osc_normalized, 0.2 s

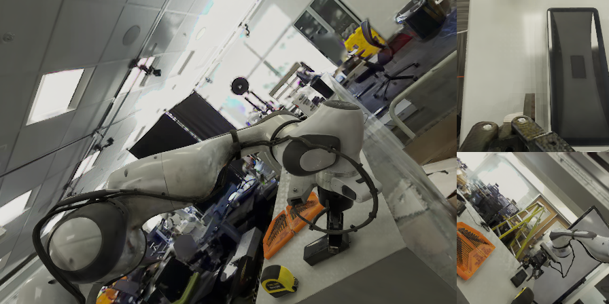R 584 -8 26, -29 64 -71, 91 41 0, 72. Camera 236 -531 408, 54 84 -7, 52 -40 -75

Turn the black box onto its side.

[-0.001, 0.008, 0.007, 0.005, -0.006, -0.004, 0.28]
